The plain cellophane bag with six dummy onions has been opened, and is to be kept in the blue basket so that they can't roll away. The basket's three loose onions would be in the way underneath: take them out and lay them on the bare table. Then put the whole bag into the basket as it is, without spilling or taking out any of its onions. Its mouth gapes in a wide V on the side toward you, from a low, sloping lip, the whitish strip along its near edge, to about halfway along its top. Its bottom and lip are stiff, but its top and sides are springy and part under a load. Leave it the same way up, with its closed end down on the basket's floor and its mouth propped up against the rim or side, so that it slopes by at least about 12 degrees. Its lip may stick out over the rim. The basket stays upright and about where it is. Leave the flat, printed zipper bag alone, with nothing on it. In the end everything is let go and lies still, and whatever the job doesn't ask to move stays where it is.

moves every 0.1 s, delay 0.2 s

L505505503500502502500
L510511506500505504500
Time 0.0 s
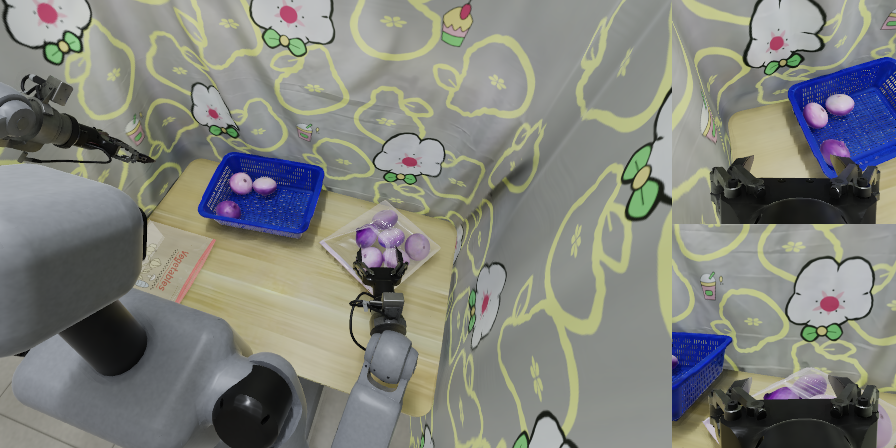C557 R529692357500526597600500500088e496706206 L378660404531584545584498446088e339565287

L517517509500508506500e528488525
L521520511499509506500e534487530
L520524511499510508500
L521523512499510508500
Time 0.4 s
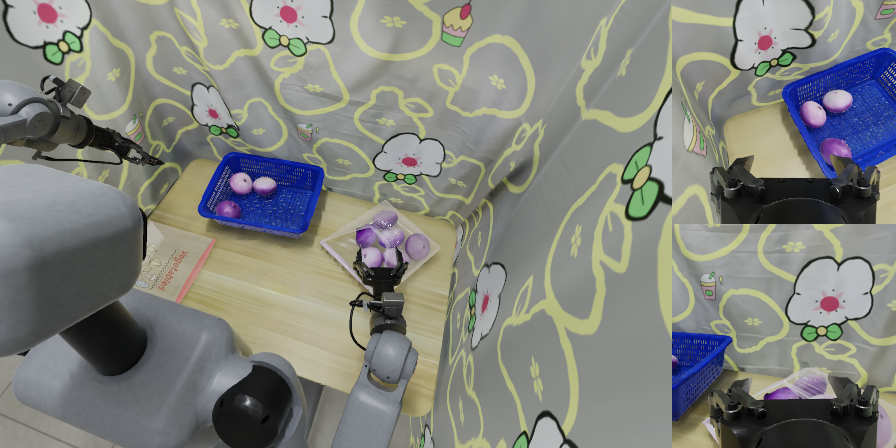C557 R529692357500526597600500500088e496706206 L383665406529585543580503440088e344563293

L522522511499510507500
L523522512500510507500
L522523512500510507500
L523522512499510507500
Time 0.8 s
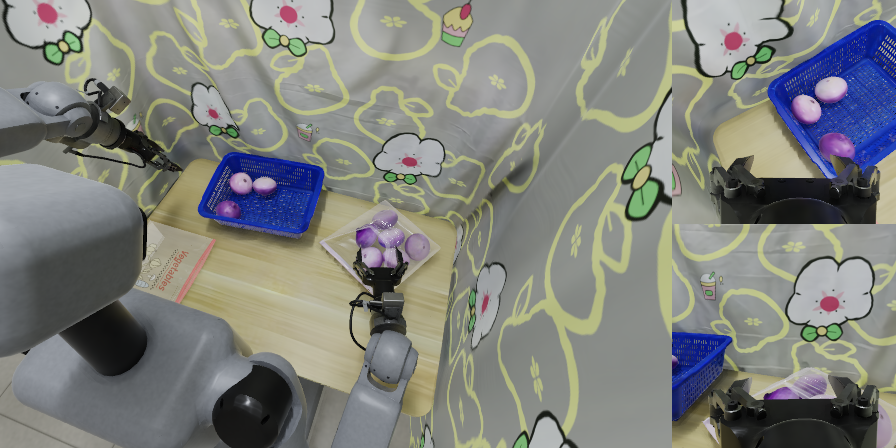C557 R529692357500526597600500500088e496706206 L391675411526589538569511429088e352561307

L522522513499510507500
L523522513500510507500
L522522512500510507500e513509532
L523522512500510508500e510511532
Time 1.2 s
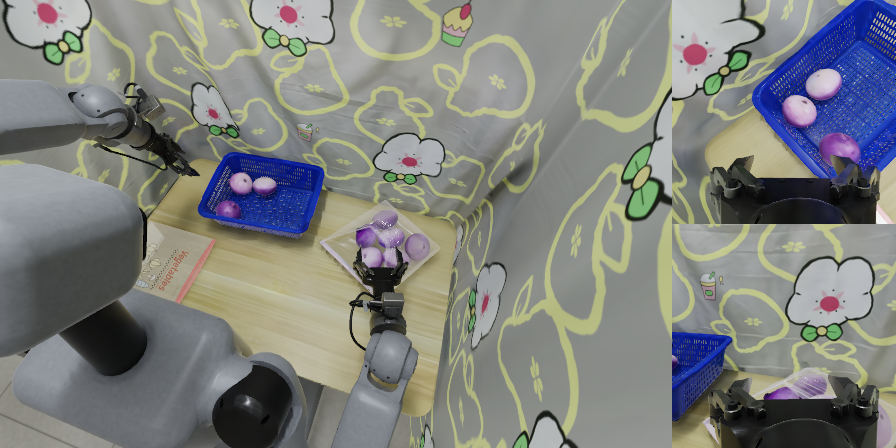C557 R529692357500526597600500500088e496706206 L400684416522591534557517420088e360562320

L524522512499510507500
L524522512499510507500
L514513508500506504500
L513511506500505503500e502509517
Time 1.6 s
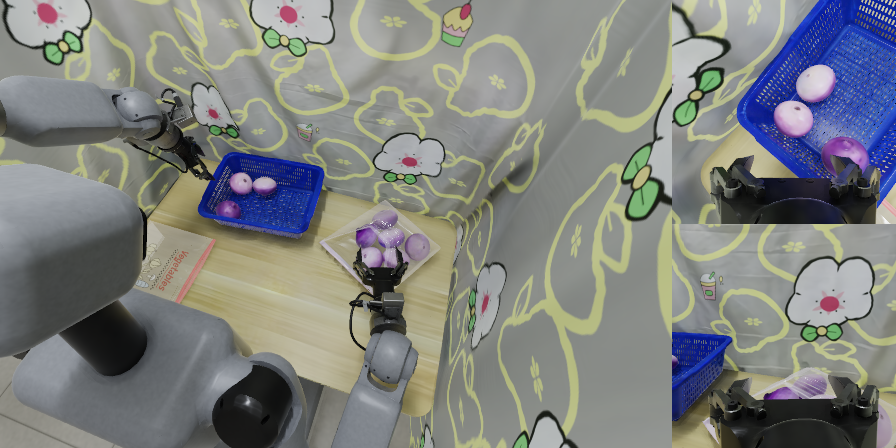C557 R529692357500526597600500500088e496706206 L408693421516594531543522412088e366566331

L513512508500506504500e502511519
L516514507499506503500
L509508504499503502500
L507506503500503502500
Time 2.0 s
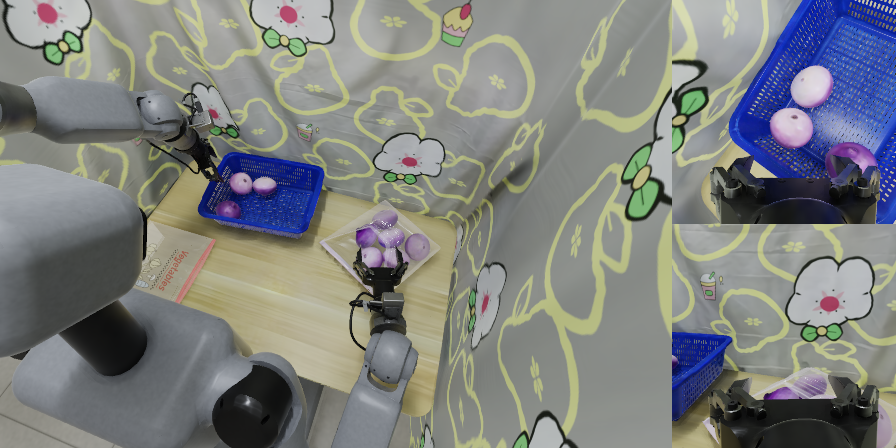C557 R529692357500526597600500500088e496706206 L413698424513595530534524409088e369570339

L507506504500503503500e501507510
L509507504500503502500e500508511
L508505504500503501500
L505504503
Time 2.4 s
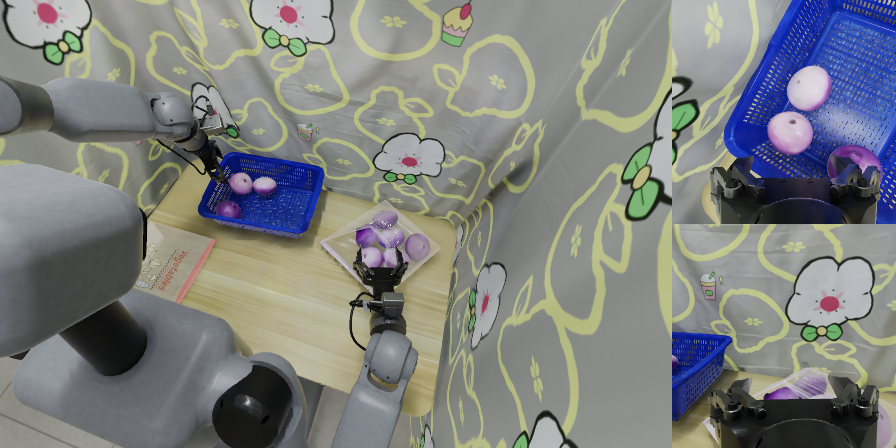C557 R529692357500526597600500500088e496706206 L416701425510595529529525408088e372572342

L506504502500502501500
L506504502
L506504502500502501500e500505507
L505503502e498505507
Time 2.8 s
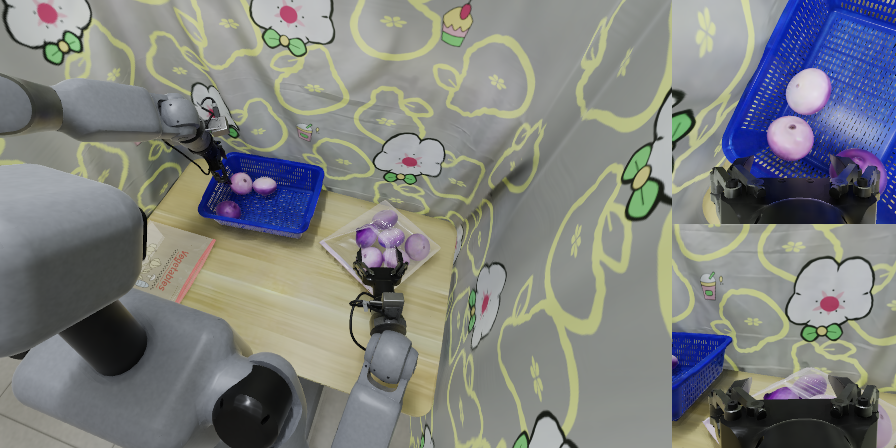C557 R529692357500526597600500500088e496706206 L418703426510595528526525407088e373574345

L503501502
hold
hold
hold
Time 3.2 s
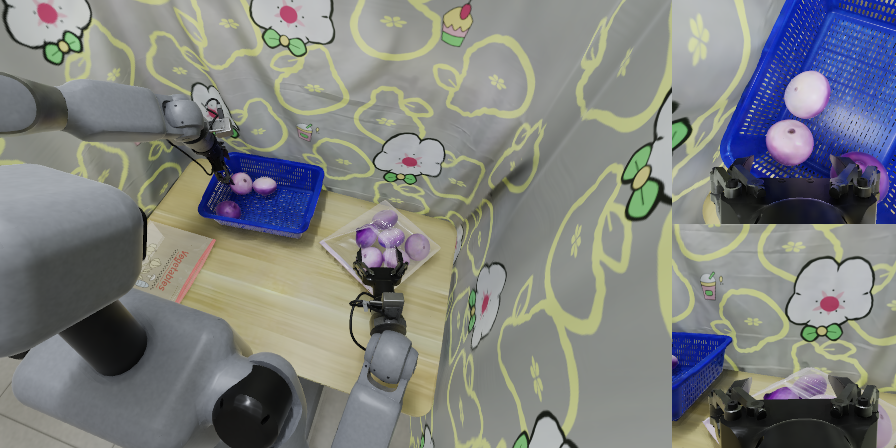C557 R529692357500526597600500500088e496706206 L419704427509595528525525406088e373575347

hold
L501512502
L502523504
L502530505
L503529507
L504528507
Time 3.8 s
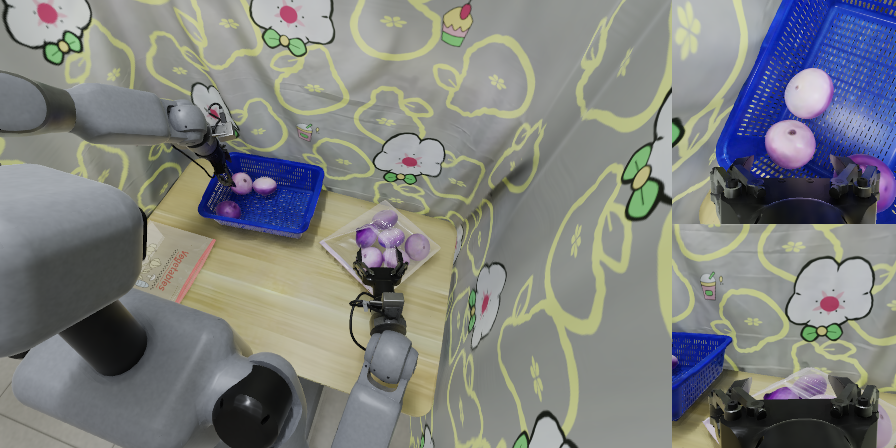C557 R529692357500526597600500500088e496706206 L419710428509595529525526407088e374578350

L504528507e500520520
L504528508e499521520
L503528508
L503520506
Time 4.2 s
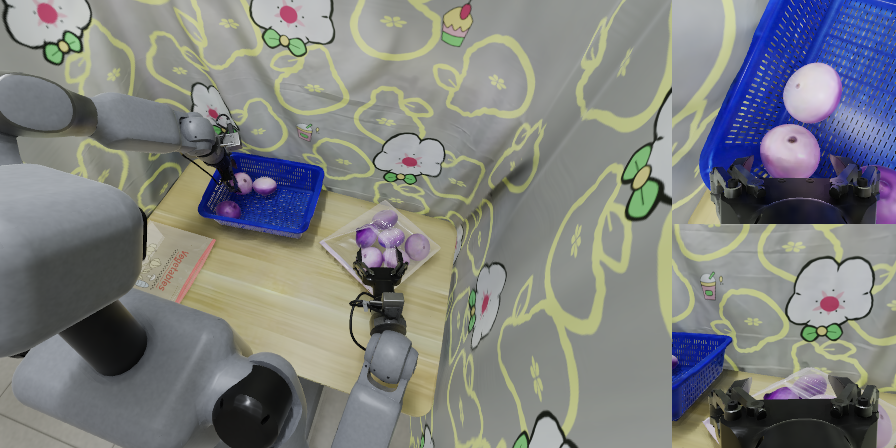C557 R529692357500526597600500500088e496706206 L420721431509595528525526407088e376585357

L502513504
L503505503500501500460
L502501501500501500460e496503503
L502499500500501500467e495502502
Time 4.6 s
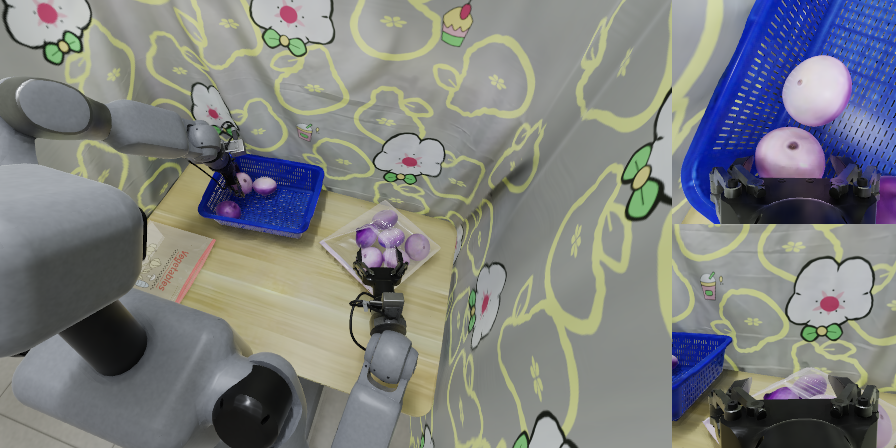C557 R529692357500526597600500500088e496706206 L421729433509596528525525406083e377590362

L501500500500500500469
L501501500500500500470
L500500500500500500470
L499489499
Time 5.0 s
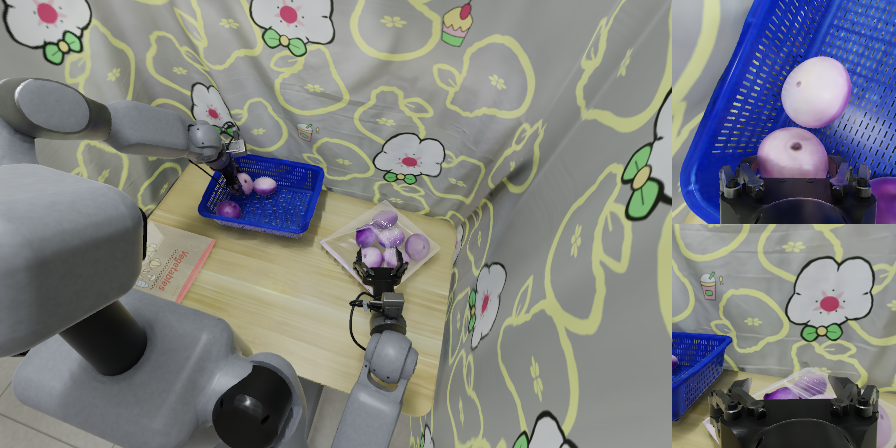C557 R529692357500526597600500500088e496706206 L421729433509596528524525406075e376590362

L499478498
L499464498
L498458496
L497454497
L497455496
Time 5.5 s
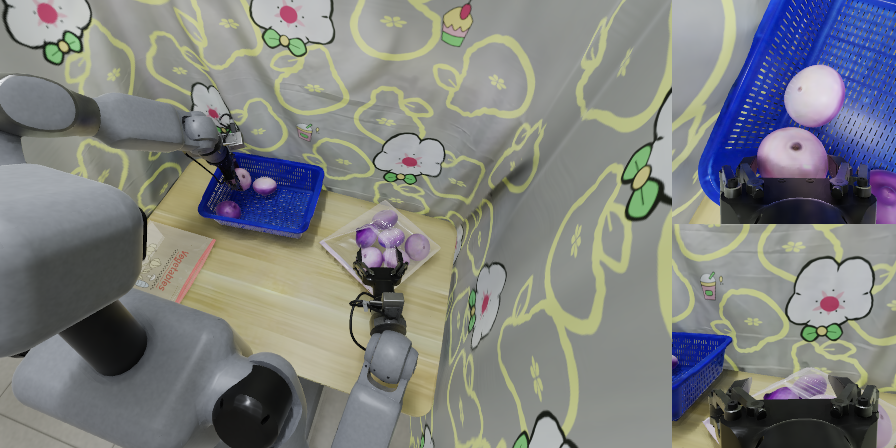C557 R529692357500526597600500500088e496706206 L421719432509596527524524406075e374585358

L497455496
L497455496e501478472
L498473499e504486482
L498490502
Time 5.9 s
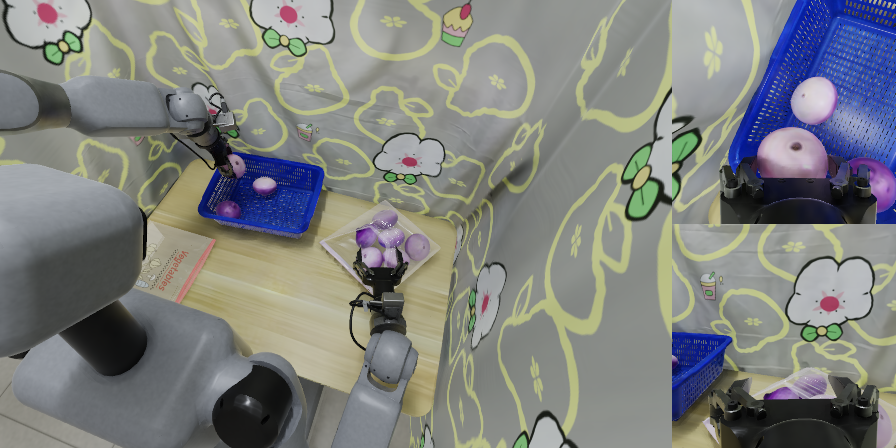C557 R529692357500526597600500500088e496706206 L421701430509596527524524406075e371577349

L498501500
hold
hold
hold
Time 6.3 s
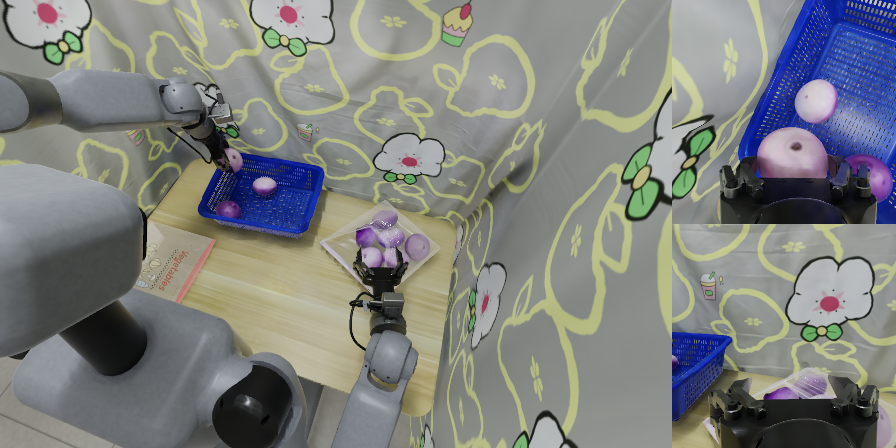C557 R529692357500526597600500500088e496706206 L420696430509596528524525406075e372574345

L501500491500501500490
L502500483500503500490
L504499473500505500490
L505499467500506500490
L506499464500507500490
L506499464500507500490
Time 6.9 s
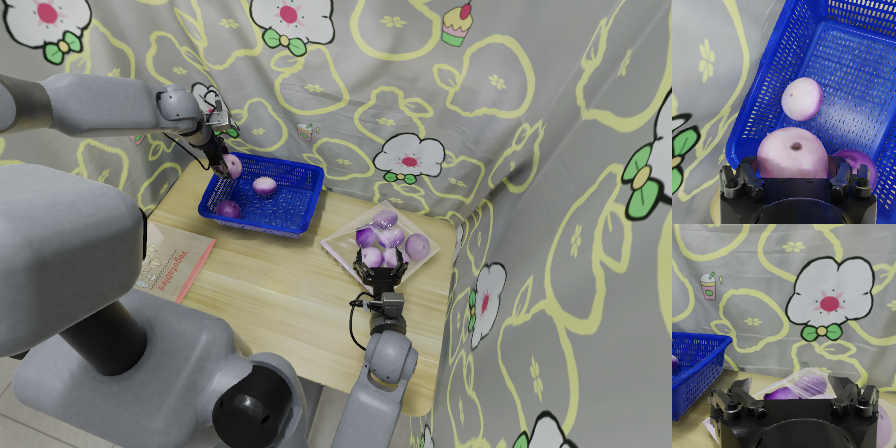C557 R529692357500526597600500500088e496706206 L421696424510596528521525405075e371572342

L506499464500507500490
L505500465500507500490
L505500465500507500490
L506499464500507500490
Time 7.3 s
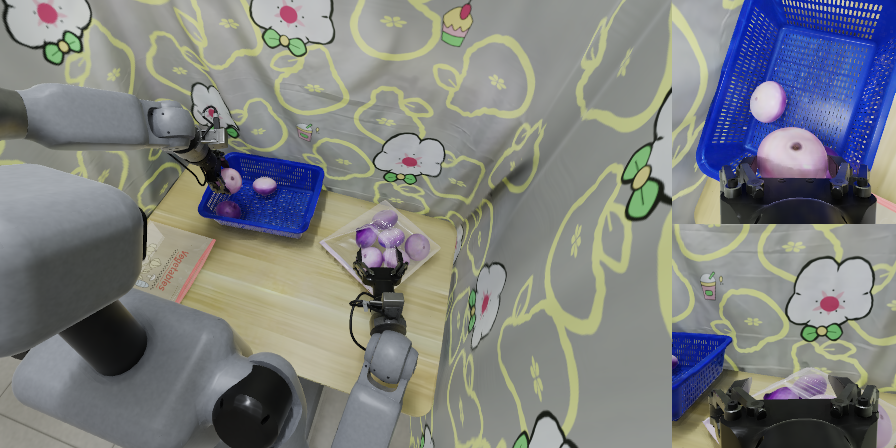C557 R529692357500526597600500500088e496706206 L423696408513596526510525404075e367568334

L506499464500507499490
L506499465500507499490
L505499465500507500490
L506499464500507500490
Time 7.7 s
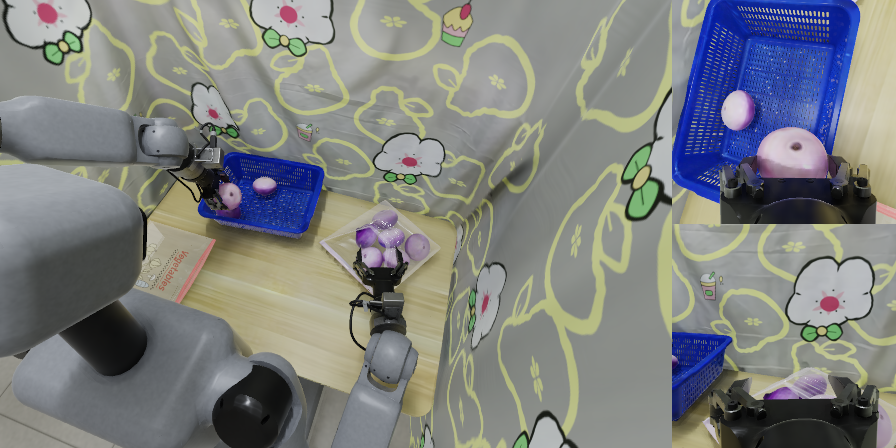C557 R529692357500526597600500500088e496706206 L425696394515596525502525403075e364565328

L505499464500507500490
L505500465500507500490
L506502465501507500490
L506504465500508500490
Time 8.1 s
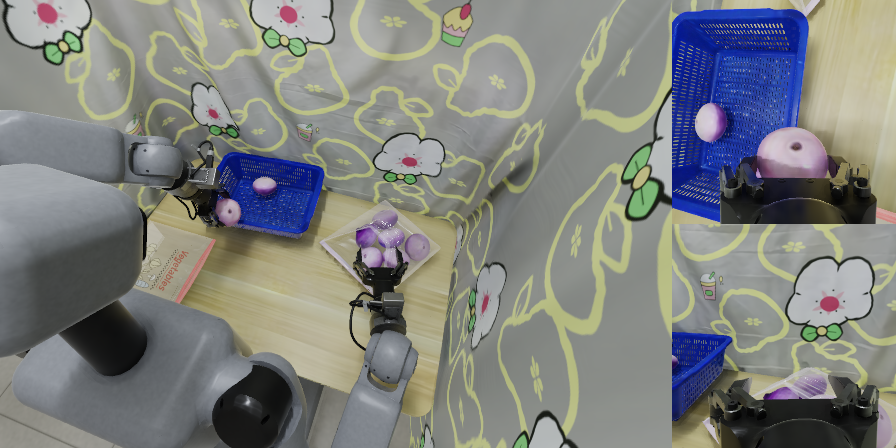C557 R529692357500526597600500500088e496706206 L427696380518596523492525403075e361563322

L504513469500508500490
L503521474500507500490
L501529481499505501490
L500533488499504501490e507512535
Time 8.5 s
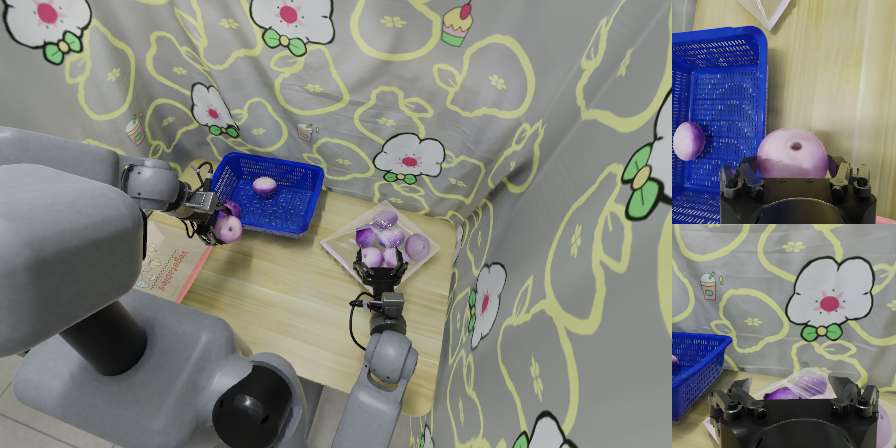C557 R529692357500526597600500500088e496706206 L429700368521595522483526405075e360562319

L500535493499504500490e505517542
L500536494499504500490
L499533496
L498529497e504520535
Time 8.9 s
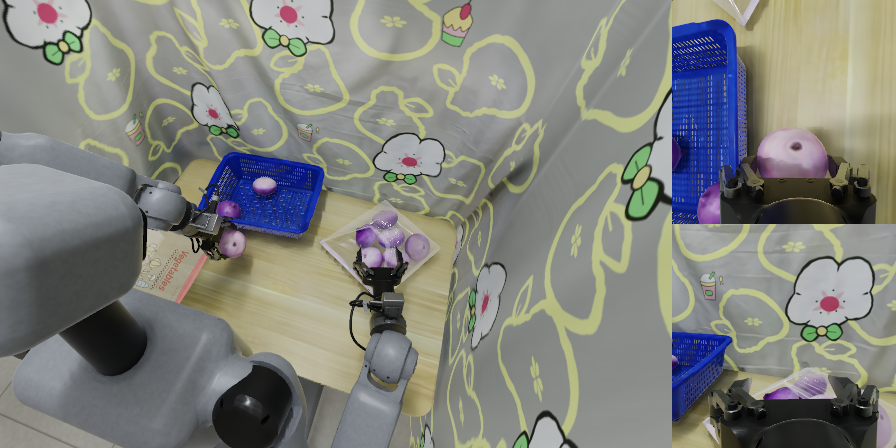C557 R529692357500526597600500500088e496706206 L430712365522595522477527406075e363567331

L498523497499501501490e496521532
L501513496
L501509499
L502510501
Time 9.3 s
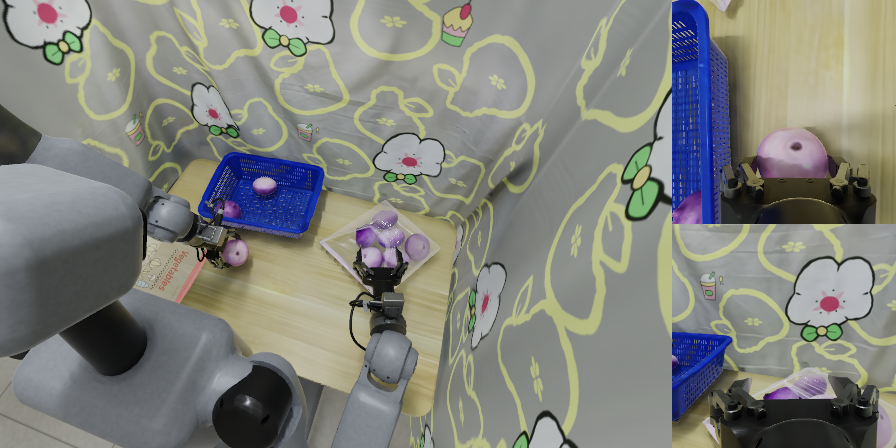C557 R529692357500526597600500500088e496706206 L429723364521596520475525406075e366573344

L501511500e498511514
L500509500e495511513
L501506500
L501505500
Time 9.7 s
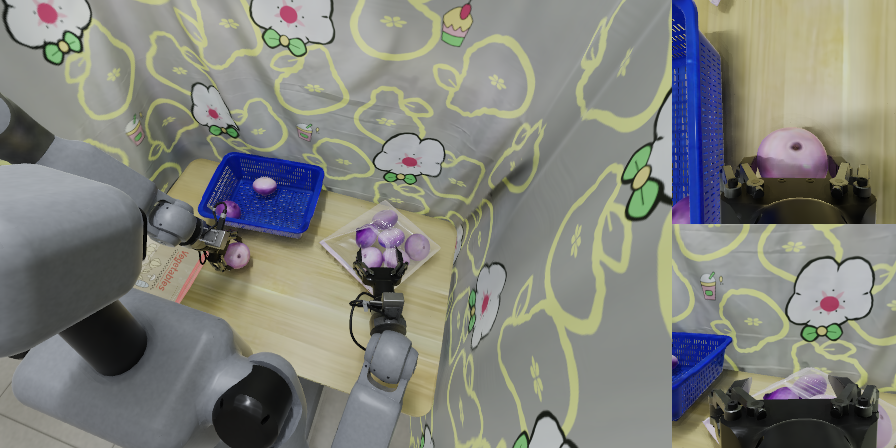C557 R529692357500526597600500500088e496706206 L429727364521596520475525407075e367577348

L501505501
L501506501
L501506501
L500503501e496505505
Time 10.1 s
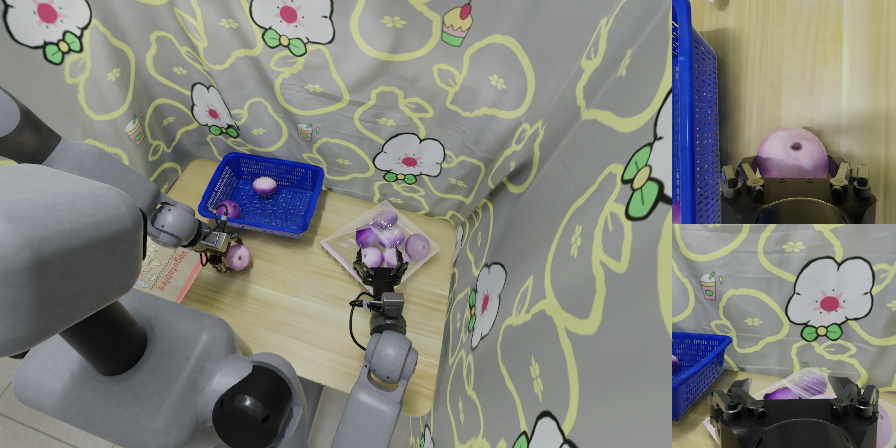C557 R529692357500526597600500500088e496706206 L429729364521596520475525406075e367579351

Le495504503
hold
L502499501
hold
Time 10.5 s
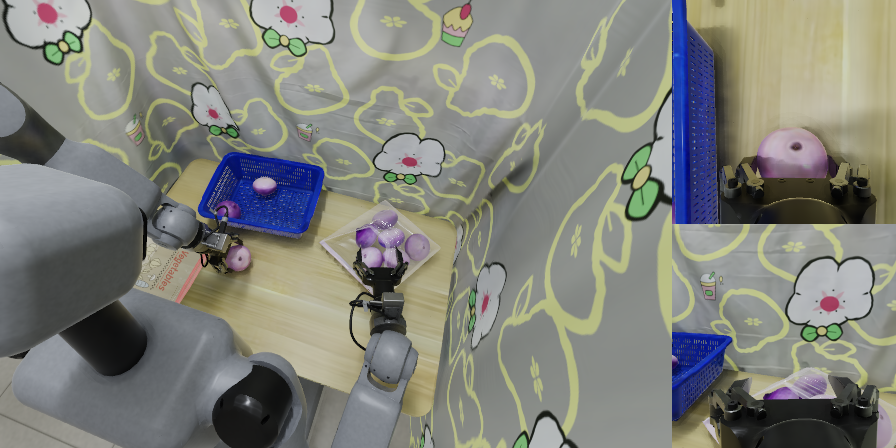C557 R529692357500526597600500500088e496706206 L429731364521596520475525406075e367580353

hold
hold
hold
L500500500500500500514
L500500500500500500514
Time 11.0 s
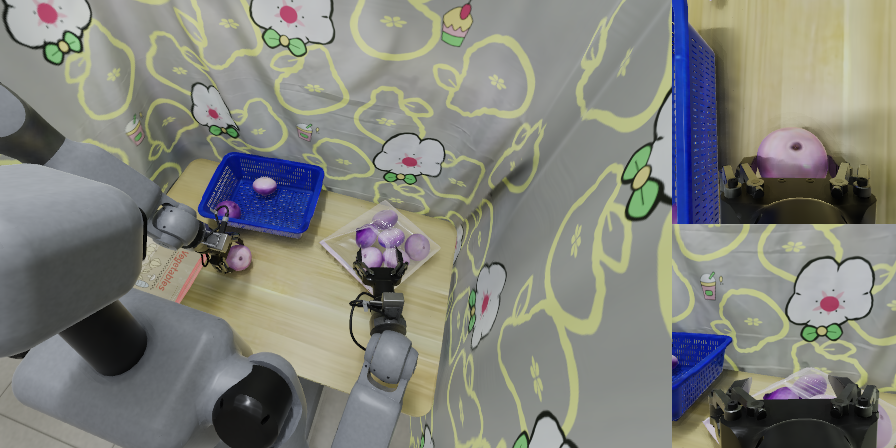C557 R529692357500526597600500500088e496706206 L429730364521596520475525407075e367580353

L500499500500500500511
hold
L499486498
L497472497
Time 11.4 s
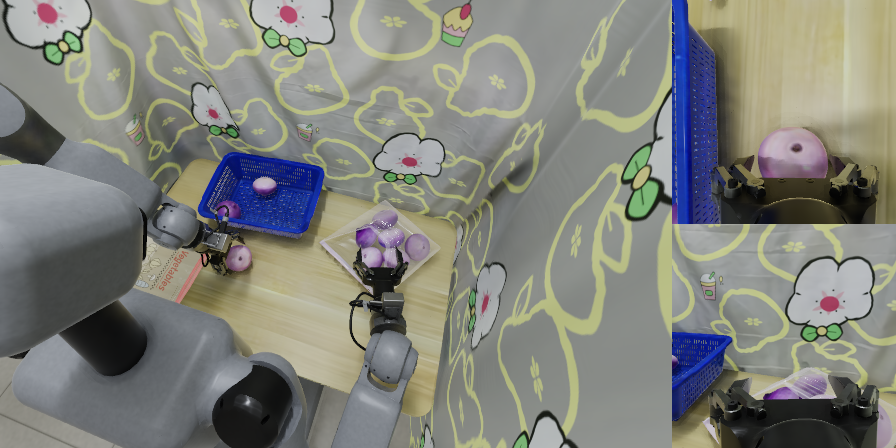C557 R529692357500526597600500500088e496706206 L429730364521596520475525407087e366580352

L497456497
L496447496
L498444502e478468435
L498445508e486472434
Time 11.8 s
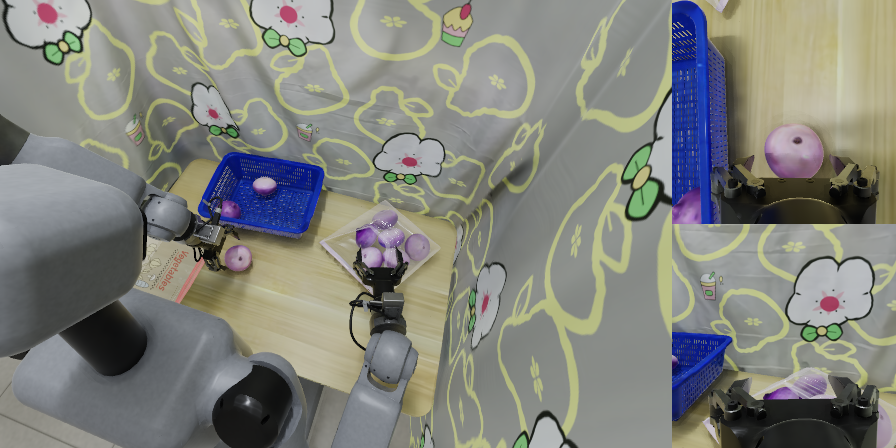C557 R529692357500526597600500500088e496706206 L427718362520596519475524406087e359573341

L499461524503506501500
L504478534503511502500
L506493536502510502500e512500509
L506500536502510502500e516503516
